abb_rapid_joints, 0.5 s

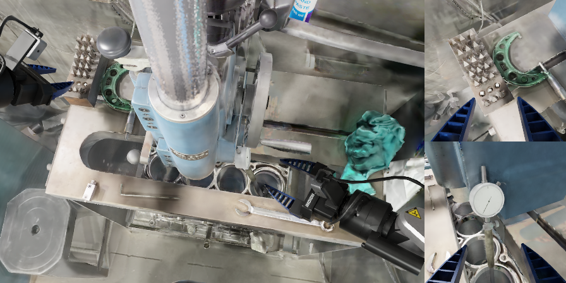R joints -36 -96 55 -119 -3 -26 -26, 368 -130 70, 38 86 -34, 92 -40 0, 65. L joints 50 120 51 -86 -46 -48 -55, 494 391 146, 55 -30 -78, -47 -88 0, 50. Camera 164 -10 878, 31 5 -95, 16 -99 0
T_ROB_R: MoveAbsJ [-36.2,-95.6,55.2,-119.0,-3.0,-25.6,-25.8], vmax, fine, tool0;
T_ROB_R: g_MoveTo 64.7;
T_ROB_L: MoveAbsJ [50.1,119.7,51.2,-85.6,-46.1,-47.6,-55.4], vmax, fine, tool0;
T_ROB_L: g_MoveTo 49.9;

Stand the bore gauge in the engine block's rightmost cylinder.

T_ROB_R: MoveAbsJ [-35.1,-97.8,54.3,-119.5,-4.5,-26.9,-26.5], vmax, fine, tool0;
T_ROB_R: g_MoveTo 64.5;
T_ROB_L: g_MoveTo 50.7;
